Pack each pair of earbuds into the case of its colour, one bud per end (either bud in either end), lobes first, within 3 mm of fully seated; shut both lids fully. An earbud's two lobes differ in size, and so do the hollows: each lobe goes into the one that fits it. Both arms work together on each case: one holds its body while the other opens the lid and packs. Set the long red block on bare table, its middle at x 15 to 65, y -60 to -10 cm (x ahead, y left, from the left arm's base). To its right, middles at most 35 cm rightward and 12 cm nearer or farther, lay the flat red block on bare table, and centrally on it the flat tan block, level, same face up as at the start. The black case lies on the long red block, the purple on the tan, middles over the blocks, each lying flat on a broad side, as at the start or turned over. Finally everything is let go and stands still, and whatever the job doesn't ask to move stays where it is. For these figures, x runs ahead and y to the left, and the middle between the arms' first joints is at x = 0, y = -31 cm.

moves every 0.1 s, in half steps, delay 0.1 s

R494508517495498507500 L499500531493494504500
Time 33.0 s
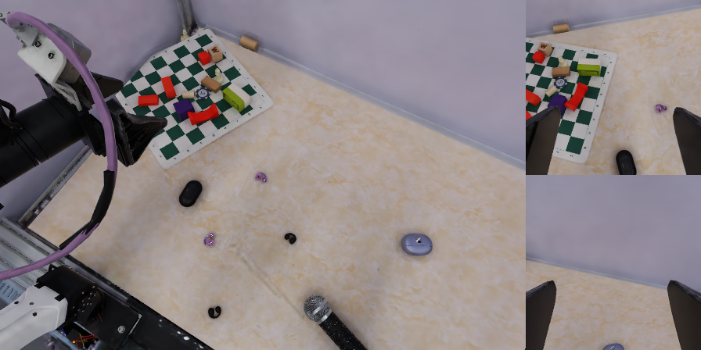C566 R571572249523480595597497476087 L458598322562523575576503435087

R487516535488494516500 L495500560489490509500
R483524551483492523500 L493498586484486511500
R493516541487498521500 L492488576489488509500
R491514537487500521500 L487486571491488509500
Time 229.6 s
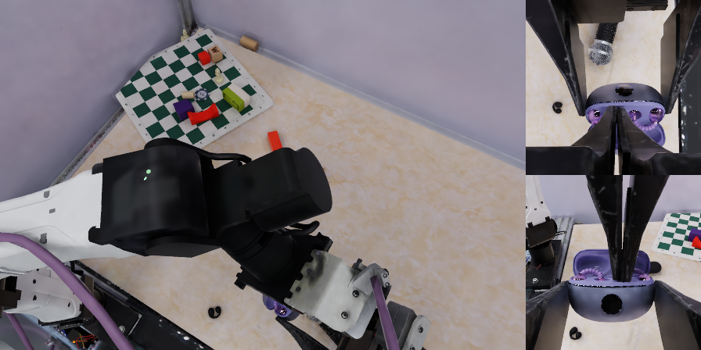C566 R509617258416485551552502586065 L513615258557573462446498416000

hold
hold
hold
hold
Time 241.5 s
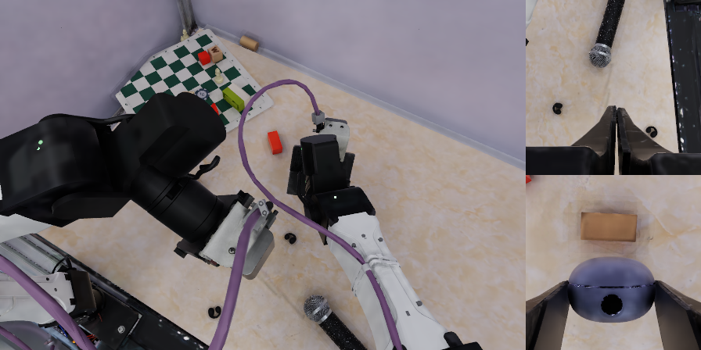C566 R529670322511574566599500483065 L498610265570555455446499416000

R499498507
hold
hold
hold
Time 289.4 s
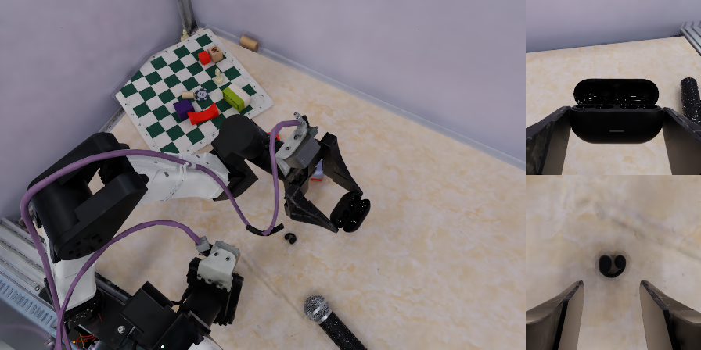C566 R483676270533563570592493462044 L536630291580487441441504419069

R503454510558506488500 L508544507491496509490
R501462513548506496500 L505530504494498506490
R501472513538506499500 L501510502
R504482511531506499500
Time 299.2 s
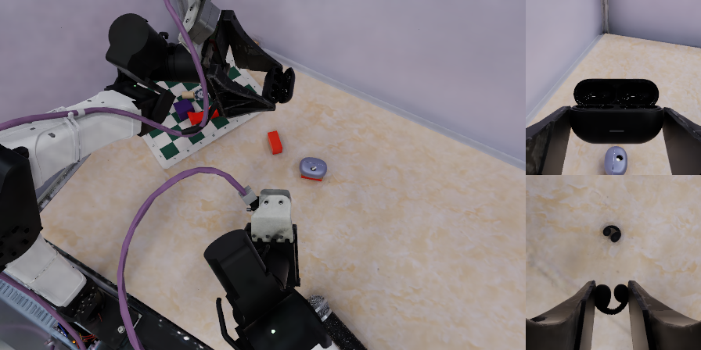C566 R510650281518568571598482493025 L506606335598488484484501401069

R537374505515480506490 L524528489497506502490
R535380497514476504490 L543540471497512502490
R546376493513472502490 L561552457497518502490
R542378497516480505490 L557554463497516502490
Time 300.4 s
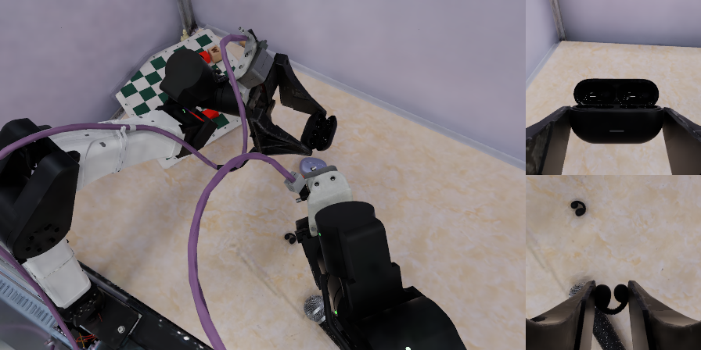C566 R527632278495578563594483529025 L523614318592487464464503407069

R522436511512476500490 L540588445492516507490
R519446510507472501490 L537590443494516506490
R525450516507470501490 L540594432494518506490
R521452518509476500490 L533590440493516508490
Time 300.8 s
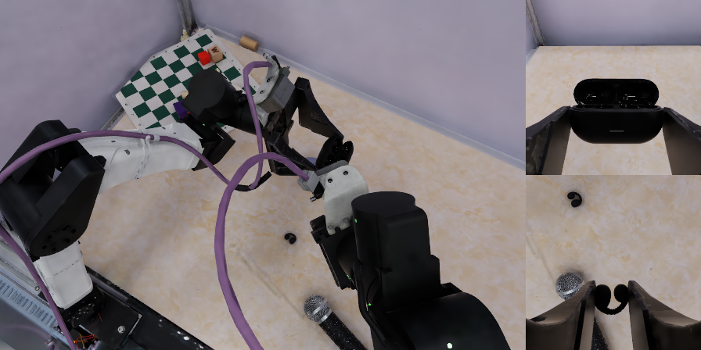C566 R531630278488580559590485540025 L530619309589487456456503410069

R517458518507474501490 L528590436493516508490
R516460516506472503490 L526590435493516508490
R521460521507468505490 L527596425495518507490
R520460519509474504490 L523592434493516508490
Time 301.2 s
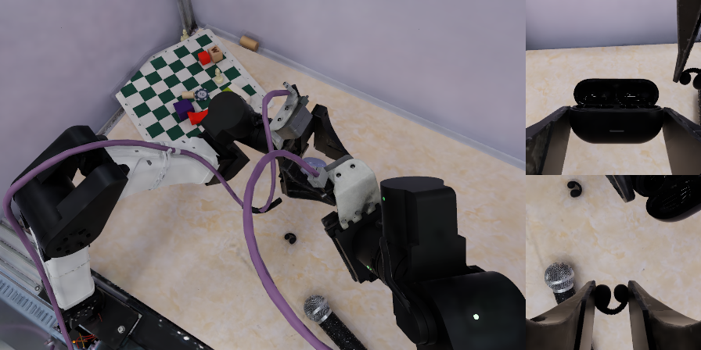C566 R535631280480583552585488551025 L535624299585487448448503415069

R523464521508468507490 L512580456493510508490
R527466524506460510490 L502564483495504507490
R540468530508454518490 L497554495495500507490
R546472529510450522490 L496554497493500508490
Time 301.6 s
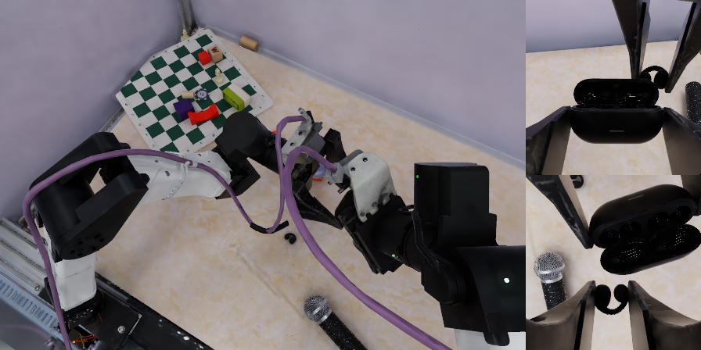C566 R540632282470584545578495562025 L538628292581487443443503418069

R538466527516448528490 L496556497494500510490
R530456529521448534490 L496556497494500510490
R494436535526458529490 L497552499494500510490
R467424535524468523490 L500536500495500507490
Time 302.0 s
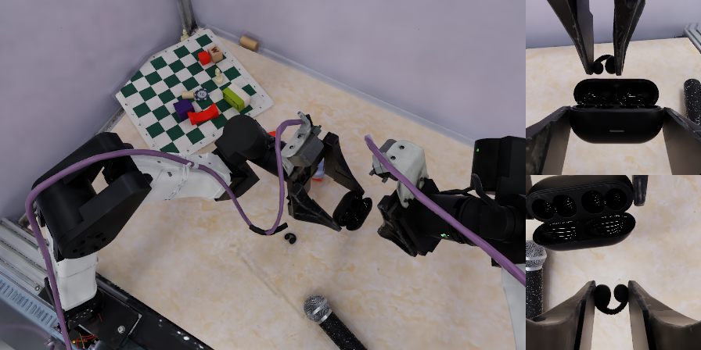C566 R550634288451579537566505575025 L537632292581488443443500418069

R446420530522478515490 L500516500
R444422522518484511490
R450444517513490507490 L500494500
R458464512510494506490 L500494500
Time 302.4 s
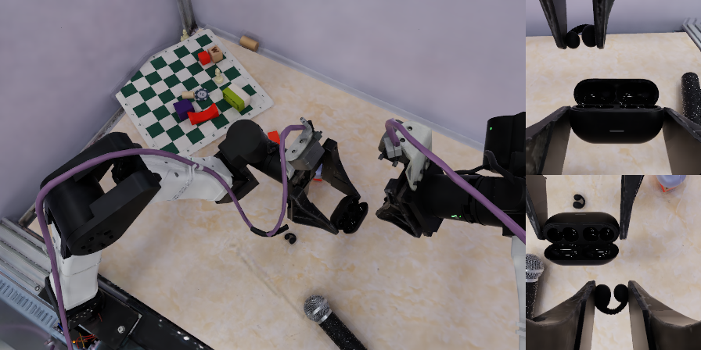C566 R546628293442573537558505582025 L537636292582489443443497418069

R464476509509496504490 L500494500
R467476511511498503490 L500496500
R471478514511500503490 L500496500
R472476516511500503490 L500496500
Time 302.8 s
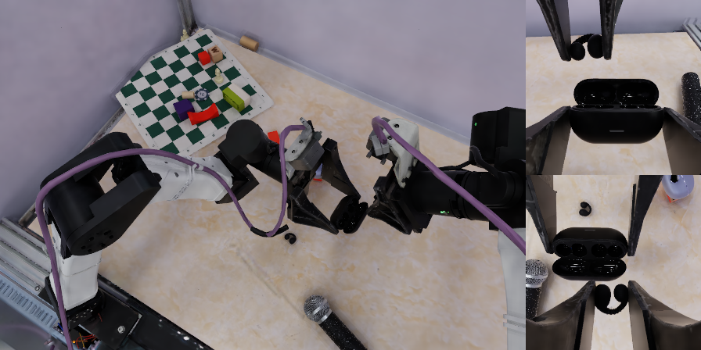C566 R543629294441573534555506583025 L537636292582489443443497418069

R473474517513502502490 L500496500
R475474516513502502490 L500496500
R479474516512502500490 L500496500
R484468513513502499490 L500496500
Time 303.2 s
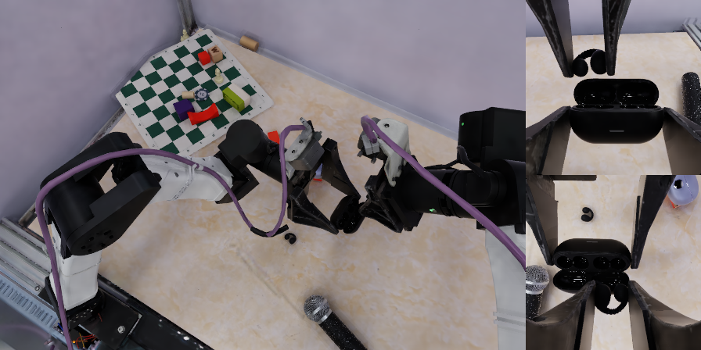C566 R540630294440572534555507583025 L537636292582489443443497418069

R489464513513502499490 L500496500
R491464512513502499490 L500496500
R491466509513502499490 L500496500
R491466509513502499490 L500496500
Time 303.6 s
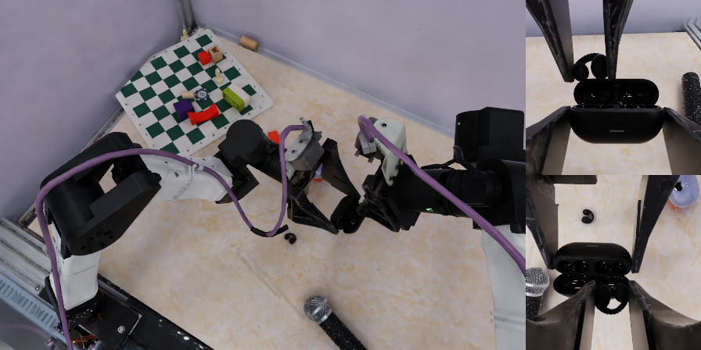C566 R540630295440572534555507583025 L537636292582489443443497418069

R491466509513502499490
R496468505511502499490 L500496500
R498470501509502500490
R501474497506500499490
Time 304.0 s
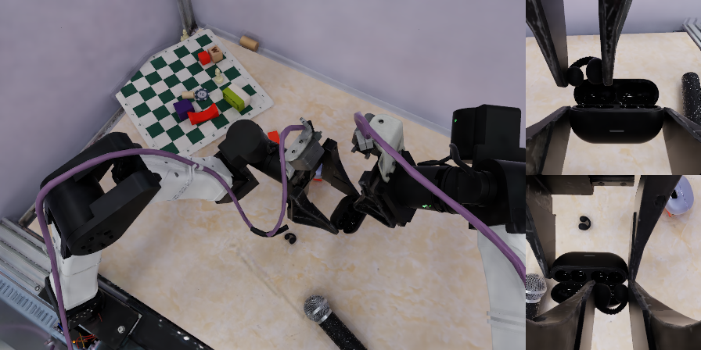C566 R539629296440571536555505583025 L537636292582489443443497418069

R503478496506500499490
R502484499
R503494496
hold
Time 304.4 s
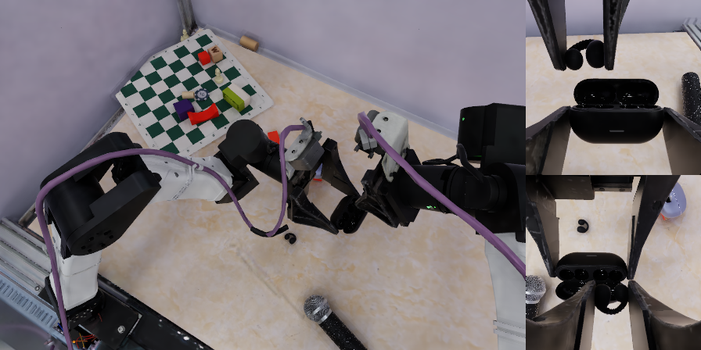C566 R538626296440570538556502583025 L537636292582489443443497418069

R502506499
R502506499
R502504499
R502504499
R502504499
R502506499
R502506499
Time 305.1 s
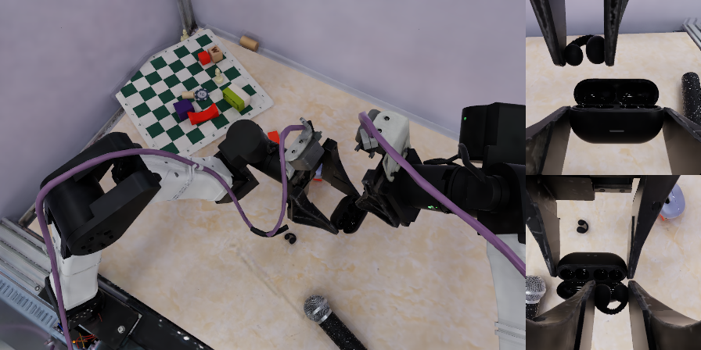C566 R538625296440570539556502583025 L537636292582489443443497418069

R500506500
R500506500
R500506500
R501506502
R498518501
R496528500
R496534500
R494526501
R494508506507502501490
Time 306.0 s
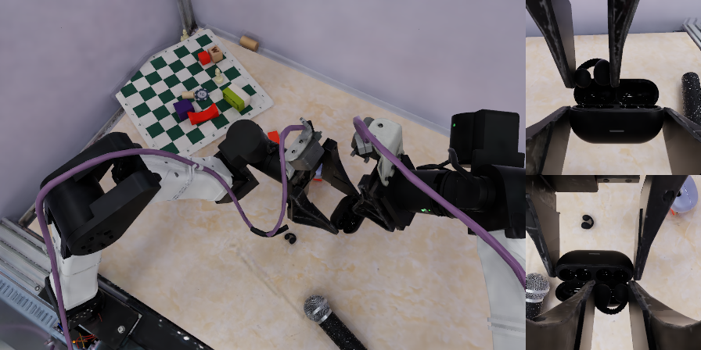C566 R538631295440571535556506583025 L537636292582489443443497418069

R492500507509502500490
R492496507509502500490
R490502508506500499490
R488506507
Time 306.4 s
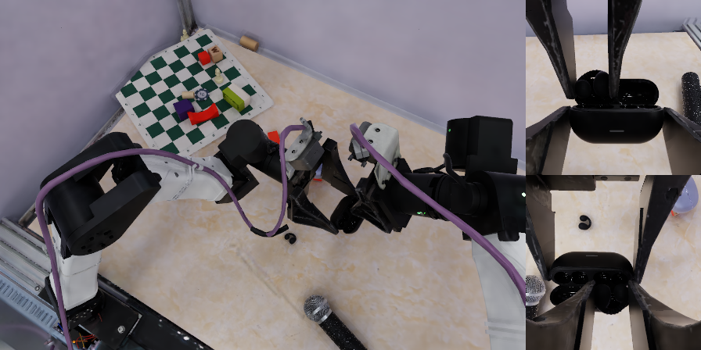C566 R538633296440571536556505583025 L537636292582489443443497418069

R488508507
R491506505
R495500503
R497498502
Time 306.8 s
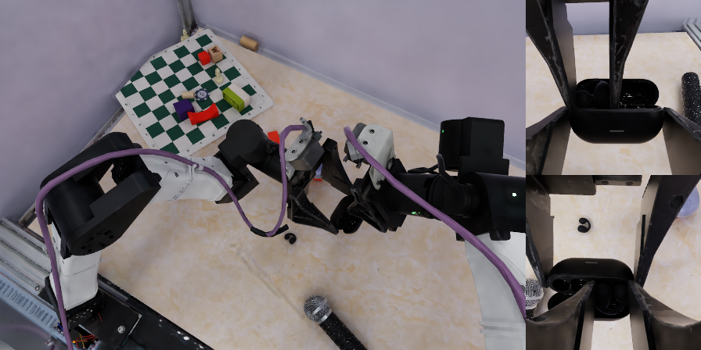C566 R537634296439571536555504584025 L537636292582489443443497418069

R497498502
R497498502
R497498502
R497498502
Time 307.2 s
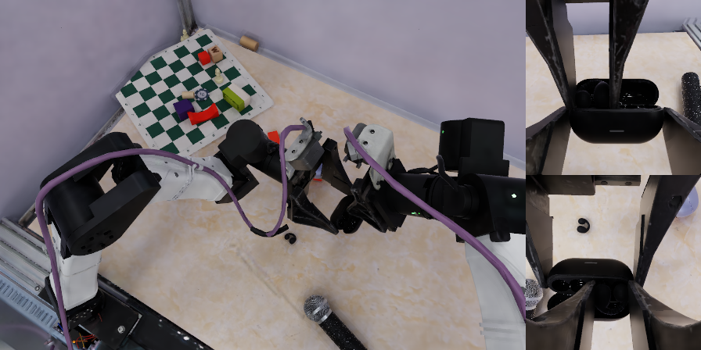C566 R537634296440571537555504583025 L537636292582489443443497418069

R497498502
R497498502
hold
hold
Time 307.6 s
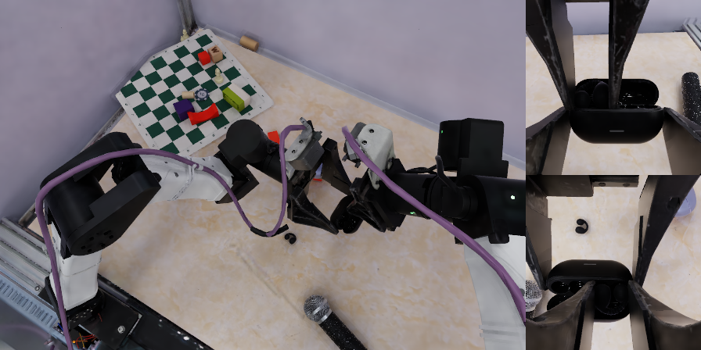C566 R537634296440571538556503583025 L537636292582489443443497418069

R496498500
R493496499
R493496499
R493496499
R496496500
R496498500
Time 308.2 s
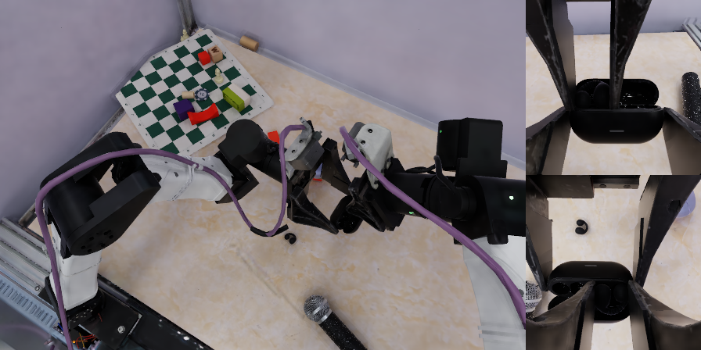C566 R536634297441571538556503583025 L537636292582489443443497418069

R496498500
R496498500
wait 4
R498498501501500502514
R500498500501500502506
R500500500501500502505
hold
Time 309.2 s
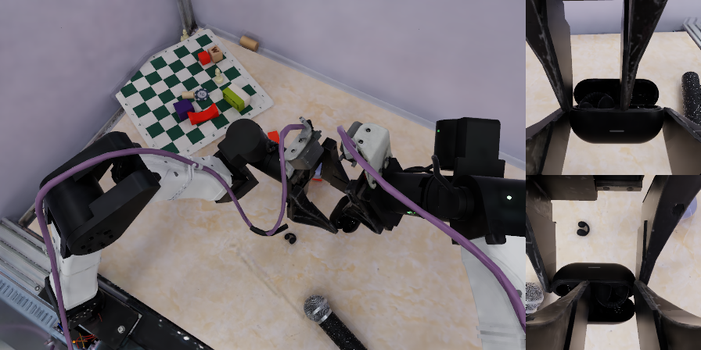C566 R536634297440571538556503583033 L537636292582489443443497418069

hold
hold
hold
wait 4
R507492496
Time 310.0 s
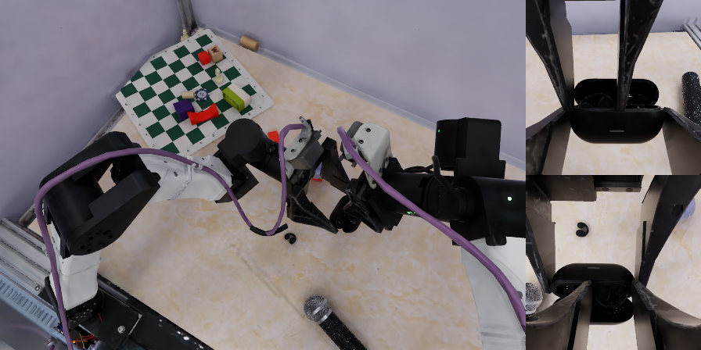C566 R536633297440570538556502583031 L537636292582489443443497418069

R511480491
R518466488
R524452482
R524458486
